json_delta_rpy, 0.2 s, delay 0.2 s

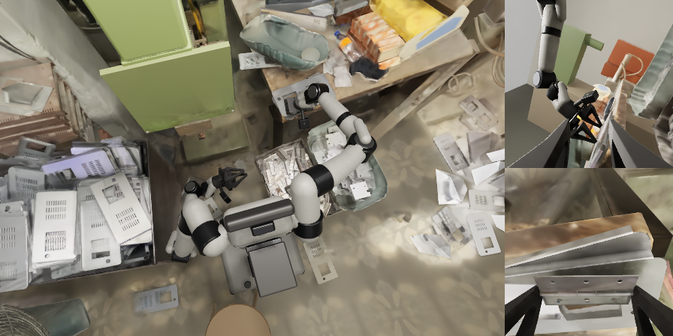R 482 -314 48, 26 -2 -97, 7 100 0, 71. L 241 -5 70, -2 -95 32, -37 -29 -88, 30. Camera -88 42 1302, 27 -7 -96, -26 -97 0

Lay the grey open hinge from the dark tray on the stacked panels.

{"right": {"position": {"x": 1.7, "y": 0.2, "z": -3.1}, "grip": 0.34}, "left": {"grip": 0.34}}
